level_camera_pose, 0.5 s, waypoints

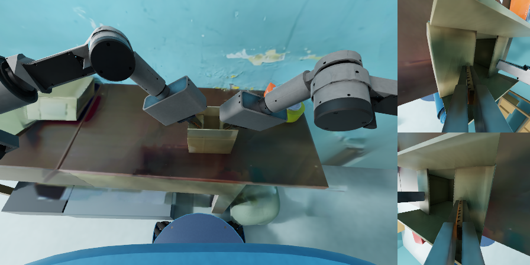R 85 421 293, -43 87 25, 90 43 6, 0. L -3 419 300, 53 85 1, 85 -53 0, 0. Base. Head 0 57. Camera 545, 0 84 54, 100 0 0
R521605323457587525590543506000 L499605325553585501585447500000 B500500500 E500500

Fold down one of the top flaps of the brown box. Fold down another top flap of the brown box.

R521606324457587525590543506000 L499605326553584501584447500000
